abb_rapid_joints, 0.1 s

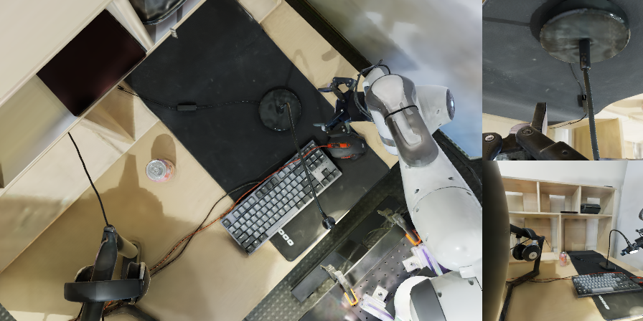R joints 15 23 -42 -126 88 127 -130, 595 -146 152, 57 44 -69, -62 78 -1, 88. Camera 576 150 1396, 4 -4 -100, -69 -72 0
MoveAbsJ [15.2,22.7,-41.9,-125.9,87.6,126.6,-130.3], vmax, fine, tool0;
g_MoveTo 88.4;

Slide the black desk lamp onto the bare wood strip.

MoveAbsJ [12.5,27.4,-40.0,-122.3,91.4,123.2,-134.9], vmax, fine, tool0;
